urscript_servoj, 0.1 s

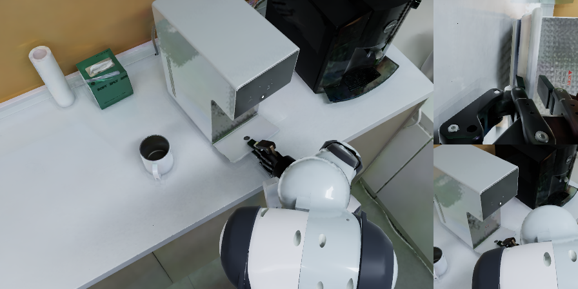R joints -26 32 -19 -126 118 112 -65, 557 -312 44, 93 21 -31, 31 7 95, 20. Camera 155 26 1019, 41 -23 -88, -48 -88 0
servoj([-0.4621, 0.5571, -0.3319, -2.2073, 2.0669, 1.9468, -1.1315])
rq_move(195)

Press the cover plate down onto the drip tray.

servoj([-0.4168, 0.5389, -0.3330, -2.1975, 2.0640, 2.0877, -1.0925])
rq_move(174)
